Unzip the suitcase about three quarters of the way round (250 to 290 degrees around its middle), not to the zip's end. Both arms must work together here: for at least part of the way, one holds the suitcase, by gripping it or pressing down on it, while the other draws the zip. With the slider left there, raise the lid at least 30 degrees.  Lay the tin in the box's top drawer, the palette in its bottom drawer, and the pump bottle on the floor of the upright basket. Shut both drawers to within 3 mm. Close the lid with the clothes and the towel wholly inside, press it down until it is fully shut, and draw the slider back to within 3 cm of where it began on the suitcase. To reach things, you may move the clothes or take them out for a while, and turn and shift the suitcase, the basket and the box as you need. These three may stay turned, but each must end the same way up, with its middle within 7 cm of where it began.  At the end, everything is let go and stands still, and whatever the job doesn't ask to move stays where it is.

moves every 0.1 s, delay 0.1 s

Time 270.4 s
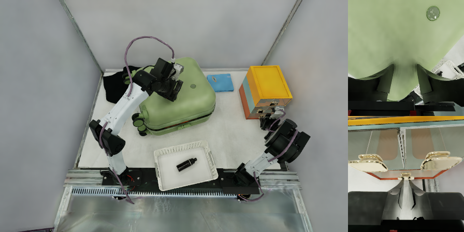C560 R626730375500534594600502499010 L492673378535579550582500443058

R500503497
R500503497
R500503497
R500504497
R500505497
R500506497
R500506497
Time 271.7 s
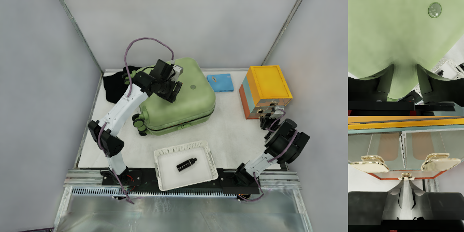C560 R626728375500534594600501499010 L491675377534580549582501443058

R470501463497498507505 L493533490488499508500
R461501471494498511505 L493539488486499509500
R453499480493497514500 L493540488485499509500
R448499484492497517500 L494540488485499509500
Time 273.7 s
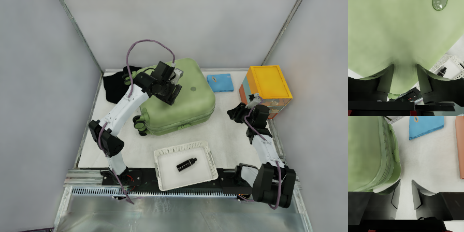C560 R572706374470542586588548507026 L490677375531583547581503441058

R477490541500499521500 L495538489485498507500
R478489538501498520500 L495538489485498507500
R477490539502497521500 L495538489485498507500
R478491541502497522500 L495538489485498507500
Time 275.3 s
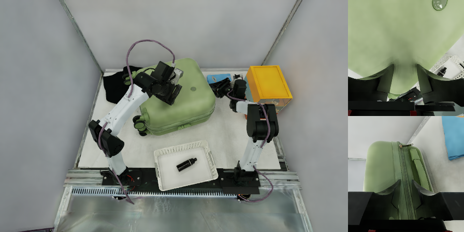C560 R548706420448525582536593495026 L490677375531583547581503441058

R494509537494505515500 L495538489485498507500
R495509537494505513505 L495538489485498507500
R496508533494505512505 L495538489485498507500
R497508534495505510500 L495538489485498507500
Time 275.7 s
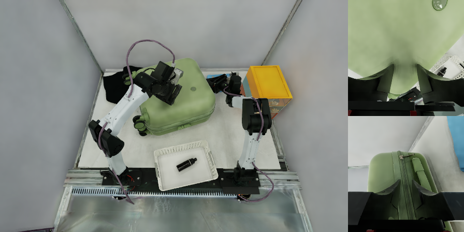C560 R545707432447521582523597490029 L490677375531583547581503441058

R499513522494504507500 L495538489485498507500
R500517517493503506500 L495538489485498507500
R501518515493503506500 L495538489485498507500
R501516517493503505500 L495538489485498507500
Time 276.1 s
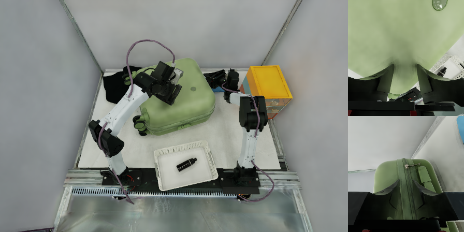C560 R543705439447518583516598489030 L490677375531583547581503441058

R500517515493503505500 L495538489485498507500
R500518513493502504500 L495538489485498507500
R501518512494502504500 L495538489485498507500
R502519512494502503500 L495538489485498507500
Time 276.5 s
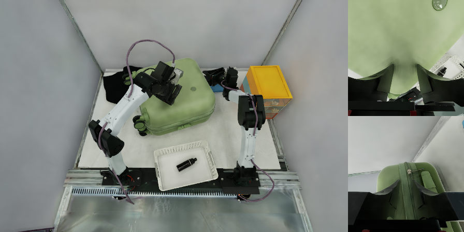C560 R542704443447517583512598487030 L490677375531583547581503441058

R502519511494502503500 L495538489485498507500
R502519510494502503500 L495538489485498507500
R502518507495502502500 L495538489485498507500
R502520504495502502500 L495538489485498507500
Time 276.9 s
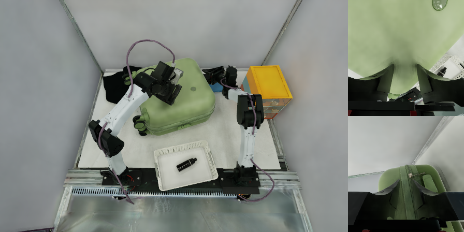C560 R542704446447517583510599486030 L490677375531583547581503441058

R503520503495502501500 L495538489485498507500
R503520503495502501500 L495538489485498507500
R504520503495502501500 L495538489485498507500
R504519503496502501500 L495538489485498507500
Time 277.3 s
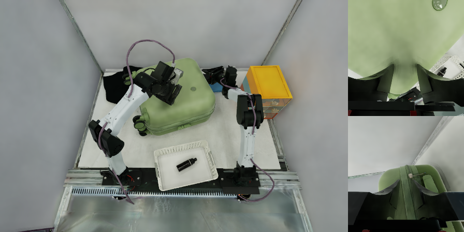C560 R542704446447518583509598485030 L490677375531583547581503441058

R503517502496502500500 L495538489485498507500
R503511501 L495538489485498507500
R503503501 L495538489485498507500
R502499500 L495538489485498507500
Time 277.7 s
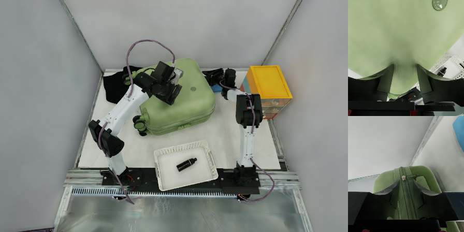C560 R542709447448521583509598481030 L490677375531583547581503441058

R501498500 L495538489485498507500
L495538489485498507500
L495538489485498507500
L495538489485498507500
L495538489485498507500
L495538489485498507500
L495538489485498507500
L495538489485498507500
R499500501 L495538489485498507500
R497502503 L495538489485498507500
R494502505 L495538489485498507500
R492501507 L495538489485498507500
R490502507 L495538489485498507500
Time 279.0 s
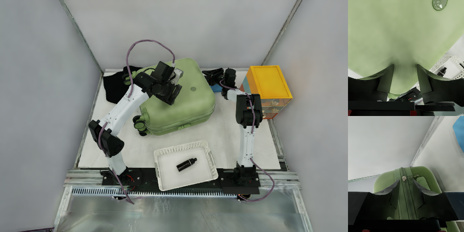C560 R542708447449520584509598482030 L490677375531583547581503441058

R488505506 L495538489485498507500
R489506504 L495538489485498507500
R490505504 L495538489485498507500
R493505503 L495538489485498507500
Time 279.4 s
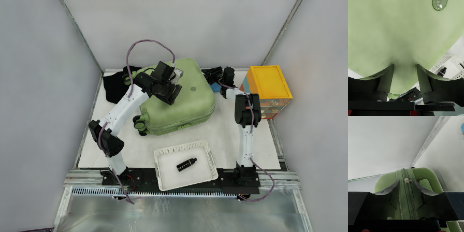C560 R540707449449520584509598482030 L490677375531583547581503441058

R495505502 L495538489485498507500
R495506501 L495538489485498507500
R495506501 L495538489485498507500
R495506501 L495538489485498507500
R495506501 L495538489485498507500
R496506501 L495538489485498507500
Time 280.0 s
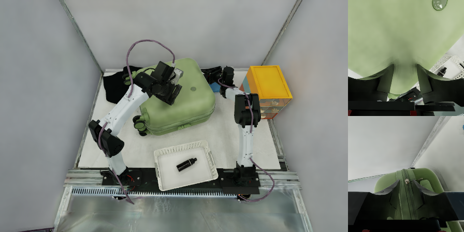C560 R540707450449520584509598482030 L490677375531583547581503441058

R497504500 L495538489485498507500
L495538489485498507500
L495538489485498507500
R500497500 L495538489485498507500
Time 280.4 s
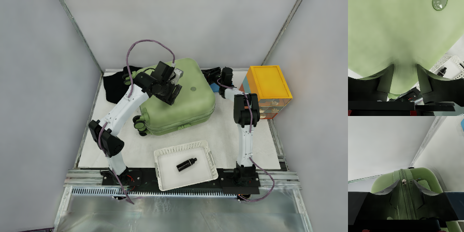C560 R539709450449521583509598481030 L490677375531583547581503441058

R501497500 L495538489485498507500
R500498500 L495538489485498507500
R500498500 L495538489485498507500
R501498500 L495538489485498507500
R500498500 L495538489485498507500
R500498500 L495538489485498507500
R501498500 L495538489485498507500
R500498500 L495538489485498507500
R500498500 L495538489485498507500
L495538489485498507500
R500498500 L495538489485498507500
L495538489485498507500
R500498500 L495538489485498507500
L495538489485498507500
R500498500501500500469 L495538489485498507500
R500498500501500500469 L495538489485498507500
R500500500500500500481 L495538489485498507500
R501502499499500500486 L495538489485498507500
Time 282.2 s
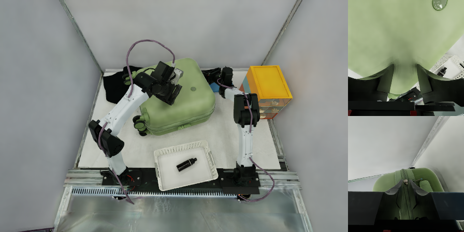C560 R539708450448520583509598482015 L490677375531583547581503441058

R501502499499500500486 L495538489485498507500
R501502499499500500486 L495538489485498507500
R501502499 L495538489485498507500
R501502499 L495538489485498507500
R501502499 L495538489485498507500
R501502499 L495538489485498507500
R501502499 L495538489485498507500
R501502500 L495538489485498507500
R501502499 L495538489485498507500
R501502499 L495538489485498507500
R501502500 L495538489485498507500
R501502500 L495538489485498507500
R501502500 L495538489485498507500
R500502500 L495538489485498507500
R500502500 L495538489485498507500
L495538489485498507500
R500502500 L495538489485498507500
L495538489485498507500
R500502499 L495538489485498507500
L495538489485498507500
L495538489485498507500
R500502499 L495538489485498507500
L495538489485498507500
R500502499 L495538489485498507500
L495538489485498507500
L495538489485498507500
L495538489485498507500
R503499485500498500490 L495538489485498507500
R505496470501497500490 L495538489485498507500
R505495468501496500490 L495538489485498507500
R505496462502495500490 L495538489485498507500
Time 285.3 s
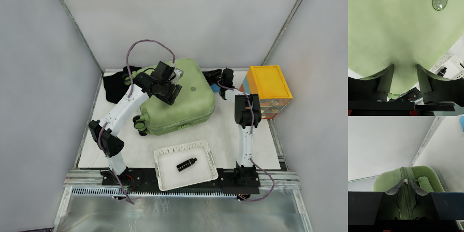C560 R540708446450521584508598481015 L490677375531583547581503441058

R505496460503494500490 L495538489485498507500
R504496465504494500490 L495538489485498507500
R505496463504494500490 L495538489485498507500
R505496460504493500490 L495538489485498507500
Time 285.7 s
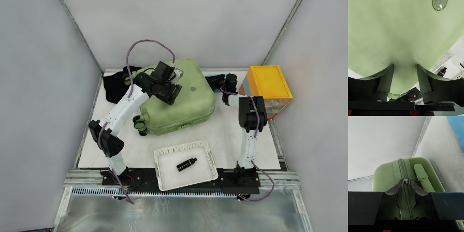C560 R543708436451522584508597479014 L490677375531583547581503441058

R504496465504493500490 L495538489485498507500
R505497462504492500490 L495538489485498507500
R506497459504492500490 L495538489485498507500
R504497464504492500490 L495538489485498507500
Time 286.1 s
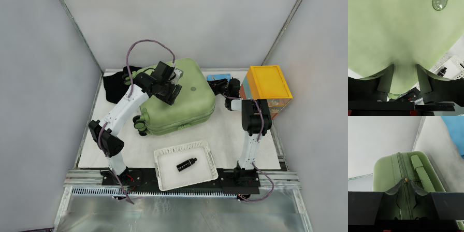C560 R546708427451522585507598479014 L490677375531583547581503441058

R506497461504495500490 L495538489485498507500
R507497459505497500490 L495538489485498507500
R505497464505497500490 L495538489485498507500
R506497463506500500490 L495538489485498507500
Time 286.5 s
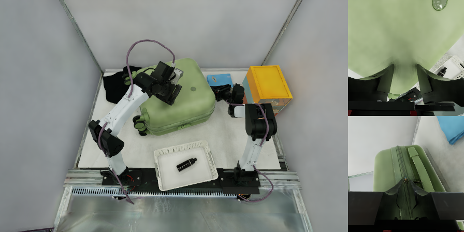C560 R549708416452521585506598479014 L490677375531583547581503441058

R507497462507503500490 L495538489485498507500
R505497467507503500490 L495538489485498507500
R507498466506505500490 L495538489485498507500
R509500465505506500490 L495538489485498507500
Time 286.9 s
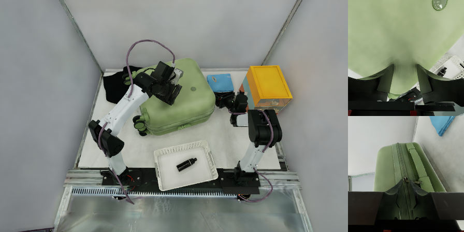C560 R553708406458519589505598482014 L490677375531583547581503441058

R507500470505505500490 L495538489485498507500
R510502471504508499490 L495538489485498507500
R511505473503510499490 L495538489485498507500
R511506469501508499490 L495538489485498507500
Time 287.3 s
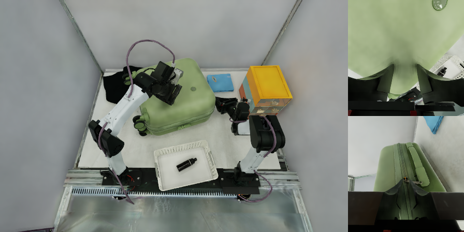C560 R556708397466516593502599484014 L490677375531583547581503441058

R510508469500504498490 L495538489485498507500
R505508470499499498490 L495538489485498507500
R500508469499495498490 L495538489485498507500
R495507467498491499490 L495538489485498507500
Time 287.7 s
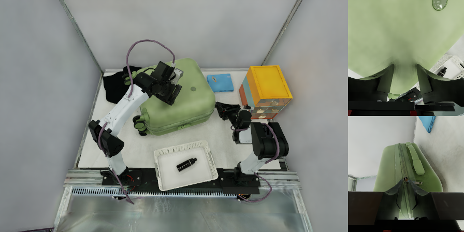C560 R558708388471515594501599485014 L490677375531583547581503441058

R491507465498487499490 L495538489485498507500
R487506464499484499490 L495538489485498507500
R483506464499482499490 L495538489485498507500
R479505464500482498490 L495538489485498507500
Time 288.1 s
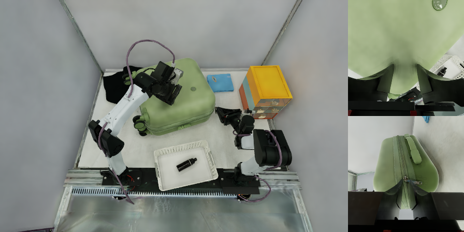C560 R557708379464516592501599484014 L490677375531583547581503441058

R476505465500482498490 L495538489485498507500
R471505466499484497490 L495538489485498507500
R468505468498486497490 L495538489485498507500
R466504471497488496490 L495538490485498507500
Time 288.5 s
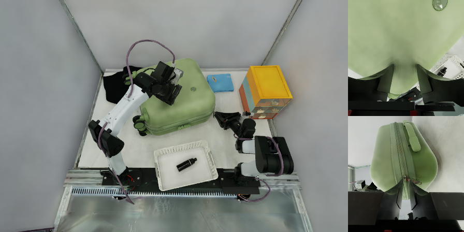C560 R553708371456517588503598483014 L490677375531583547581503441057

R463504475496490496490 L495538489485498507500
R462504479495490496490 L495538489485498507500
R462504482495491496490 L495538489485498507500
R468504486496492497490 L496538489485498507500
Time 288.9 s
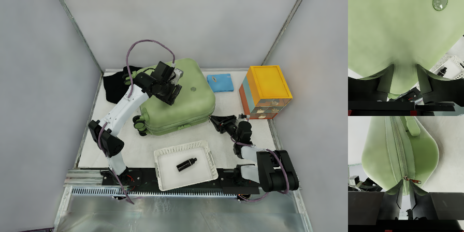C560 R546708366454521586507598480013 L490677375531583547581503441057

R474504490497494497490 L495538489485498507500
R479504493497496498490 L495538490485498507500
R480504494497496499490 L495538490485498507500
R481504494497497499490 L495538489485498507500
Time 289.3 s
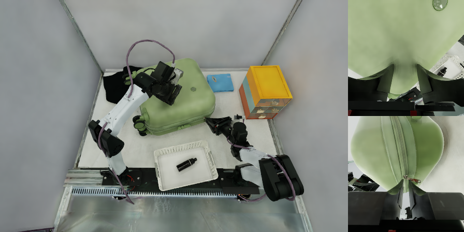C560 R540708363452523585509597479011 L490677375531583547581503441057

R482505495497497499490 L495538489485498507500
R483505495497497498490 L495538490485498507500
R484505496498498498490 L495538489485498507500
R486504497498498498490 L495538489485498507500
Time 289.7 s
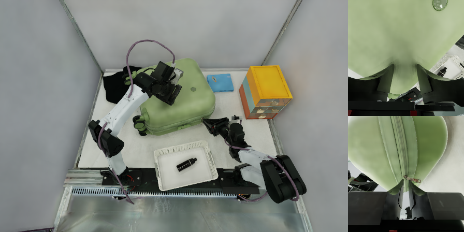C560 R536708362452523585510597478010 L490677375531583547581503441057

R489505498498497499490 L495538490485498507500
R492505499498497499491 L495538490485498507500
R493505499498497499491 L495538489485498507500
R493505499498497499491 L495538489485498507500
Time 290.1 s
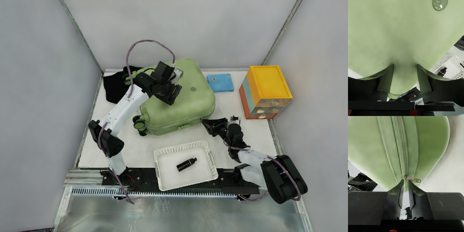C560 R535708361452524585510597478010 L490677375531583547581503441057

R493505499498497499491 L495538489485498507500
R493505499498497499491 L495538490485498507500
R493505499498497499491 L495538490485498507500
R493505499498497499491 L495538489485498507500
R495503499499498499491 L495538489485498507500
R498502499499499500491 L495538489485498507500
R501501499500499500491 L495538489485498507500
R502501499 L495538489485498507500
R502501501501500500525 L495538489485498507500
R501498502502500500525 L495538489485498507500
R500495503503500501521 L496538489485498507500
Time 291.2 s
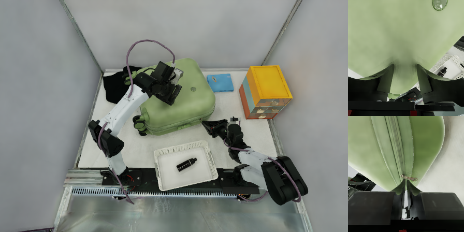C560 R535710360452526584510596476013 L489677375531583547581503441057

R499493504504500501500 L495538489485498507500
R499493504504500501500 L495538489485498507500
R499492504504500501500 L495538489485498507500
R499490503505500501500 L496538490485498507500
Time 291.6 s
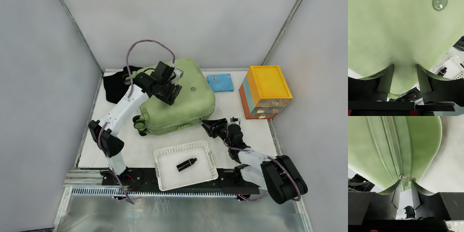C560 R535710360452527583510596475024 L489677375531583547581503441057

R500491503504500501500 L496538489485498507500
R500493502503500500500 L495538489485498507500
R500496501 L495538489485498507500
R499498501 L495538490485498507500
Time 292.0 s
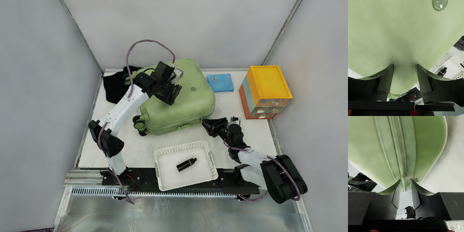C560 R535709361452524584509597478024 L489677375531583547581503441057

R499498501 L495538489485498507500
R499498501 L496538489485498507500
R499498501 L495538489485498507500
R499498501 L495538489485498507500
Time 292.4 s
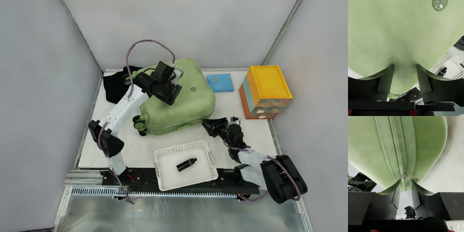C560 R535709361452524584510597478024 L489677375531583547581503441057

R499498501 L495538489485498507500
R499498501 L496538489485498507500
R499498501 L496538489485498507500
R499498501 L495538489485498507500
R500498501 L495538489485498507500
L495538489485498507500
L496538489485498507500
L496538489485498507500
L495538489485498507500
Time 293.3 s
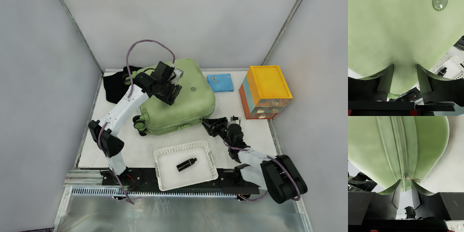C560 R535708361452523584510597479024 L489677375531583547581503441057

L495538490485498507500
R499500502 L495538489485498507500
R498500504 L496538489485498507500
R498501506 L496538489485498507500
R498504507 L495538489485498507500
R499505505 L495538489485498507500
R499501503 L496538489485498507500
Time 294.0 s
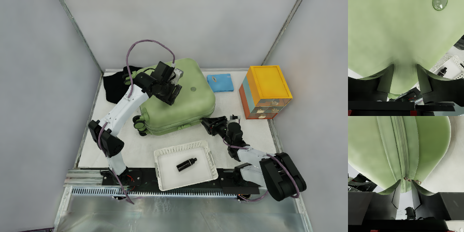C560 R535709363452525584510597477024 L489677375531583547581503441057

R499497502 L495538489485498507500
R499496502 L495538489485498507500
R499496502 L495538490485498507500
R500497502 L495538489485498507500
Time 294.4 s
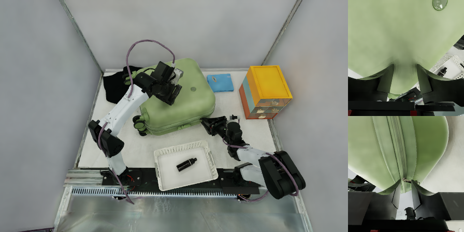C560 R535709363452525584511597477024 L489677375531583547581503441057

R500498501 L496538489485498507500
L495538489485498507500
L495538489485498507500
L495538489485498507500
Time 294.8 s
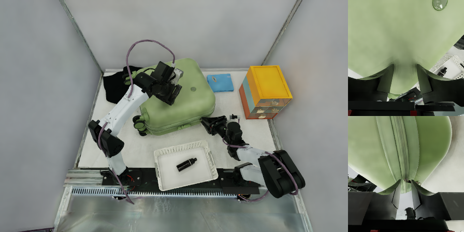C560 R534708363452523584510597479024 L489677375531583547581503441057

L495538489485498507500
R500502499 L495538489485498507500
R500502499 L496538489485498507500
R500502499 L495538489485498507500
R500502499 L495538490485498507500
R500502499 L495538489485498507500
R500502499 L496538489485498507500
R500502499 L496538489485498507500
R500502499 L495538489485498507500
R500502499 L495538490485498507500
R500502499 L495538489485498507500
R500502499 L496538489485498507500
R500502499 L496538490485498507500
R500502499 L495538489485498507500
L495538489485498507500
R500502499500500500475 L495538489485498507500
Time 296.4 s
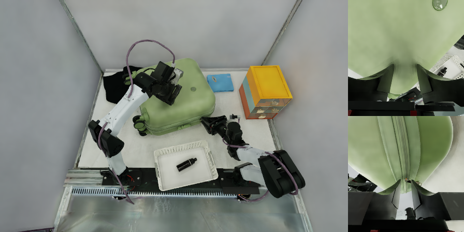C560 R534708363452523584510597479024 L489677375531583547581503441057

R501501500500500500475 L496538489485498507500
R500500500500500501485 L496538489485498507500
R500500500500500501486 L495538489485498507500
R500500500500500501486 L495538489485498507500
L495538489485498507500
L496538489485498507500
L496538489485498507500
L495538490485498507500
L495538490485498507500
L496538489485498507500
L496538489485498507500
L495538489485498507500
L495538489485498507500
R487502493499501500490 L495538489485498507500
R474503486498501499490 L495538490485498507500
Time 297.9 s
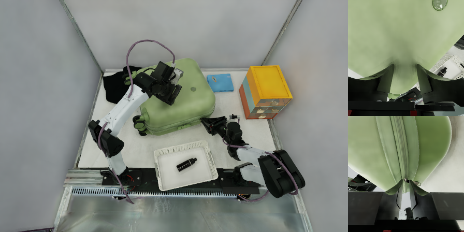C560 R534708363452524584510597479014 L489677375531583547581503441057

R463505481496502498490 L495538489485498507500
R469506483496502498490 L495538489485498507500
R464505482496501498490 L496538489485498507500
R458505481496500498490 L496538489485498507500
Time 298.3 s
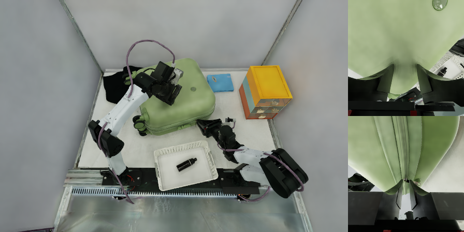C560 R527708360459524588510597478014 L489677375531583547581503441057

R460505482496498498490 L496538490485498507500
R456504482496497499490 L495538490485498507500
R453504481496497499490 L496538490485498507500
R457503483496496499490 L496538489485498507500
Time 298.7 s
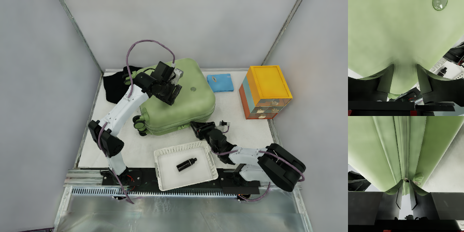C560 R519708358462525589510597477014 L489677375531583547581503441057

R454503483497496499490 L496538490485498507500
R453502482498497499490 L496538489485498507500
R458502484498496499490 L496538490485498507500
R455502483498497499490 L496538489485498507500
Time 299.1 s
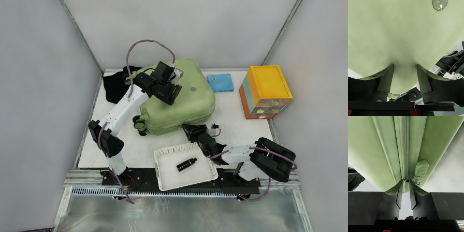C560 R508708354464525590509597477014 L489677375531583547581503441057

R453502482498496499490 L495538490485498507500
R458502484498496499490 L495538490485498507500
R455502483499496499490 L495538489485498507500
R453502482499497500490 L496538489485498507500
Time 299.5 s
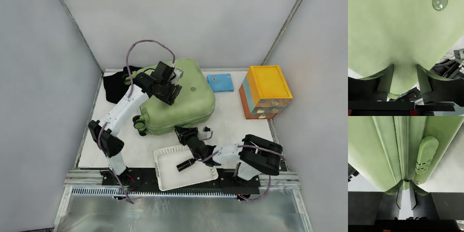C560 R498708351465524590509597478014 L489677375531583547581503441057

R458501484499497499490 L496538489485498507500
R455501483499497499490 L496538490485498507500
R454501483499497499490 L496538489485498507500
R460502484499497499490 L496538489485498507500
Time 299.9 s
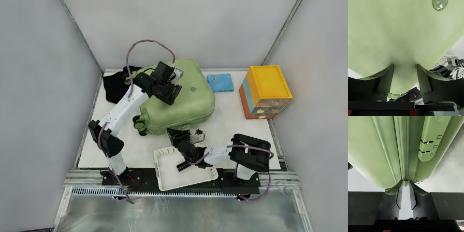C560 R487708348465523591508597479015 L489677375531583547581503441057

R456501485499499499490 L496538489485498507500
R455501486500500498490 L496538489485498507500
R461501488 L496538489485498507500
R462501494501501497490 L496538489485498507500
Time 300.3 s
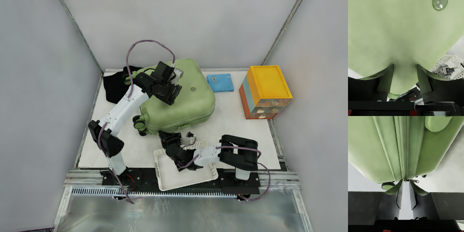C560 R475708345467522592508598480015 L489677375531583547581503441057

R466500498501502497490 L496538489485498507500
R463500500501502496490 L496538489485498507500
R473501499500501496490 L496538489485498507500
R479501501500500496490 L496538489485498507500
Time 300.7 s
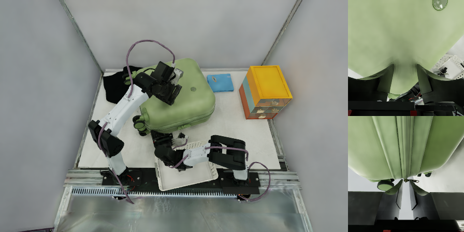C560 R466708346471520594507598481015 L489677375531583547581503441057

R482501501500500496490 L496538490485498507500
R481501503501500496490 L496538489485498507500
R482501504501500496490 L496538489485498507500
R484501504500499496490 L496538489485498507500
